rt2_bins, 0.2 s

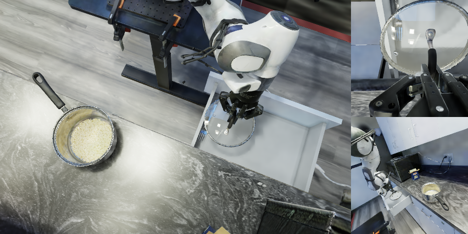R 412 400 37, 42 0 -91, 4 100 2, 13. Camera 653 296 823, -23 -8 -97, -34 94 0

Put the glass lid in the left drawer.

0 132 138 115 128 128 128 254
